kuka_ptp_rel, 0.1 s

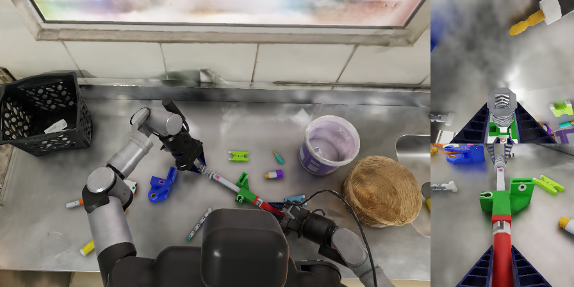R joints 23 -61 5 -127 72 -34 17, 273 -162 28, 45 78 -43, 86 -51 0, 24. L joints -72 42 -52 -62 101 87 -2, 410 77 26, -22 -40 -89, 87 -49 0, 31. Camera 7 32 1181, 40 0 -92, 3 -100 1

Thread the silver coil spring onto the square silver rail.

R: GRIP(0.0)
L: PTP_REL {A1 -0.33, A2 -0.60, A3 -0.14, A4 0.70, A5 -0.06, A6 0.28, A7 0.15}
L: GRIP(0.0)
